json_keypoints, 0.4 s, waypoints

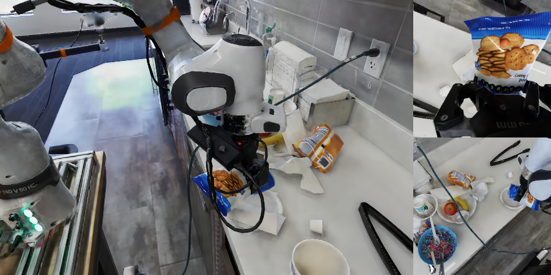R 480 -76 96, 5 1 -100, -35 94 -1, 80. Camera 299 -532 564, 17 81 -56, 97 -23 -3
{"arm": {"points": [473.8, -76.6, 216.3, 497.5, -122.2, 97.0, 462.3, -28.9, 96.0]}}

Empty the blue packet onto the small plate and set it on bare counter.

{"arm": {"points": [456.0, -128.0, 221.9, 478.5, -148.6, 102.1, 438.3, -105.0, 101.8]}}
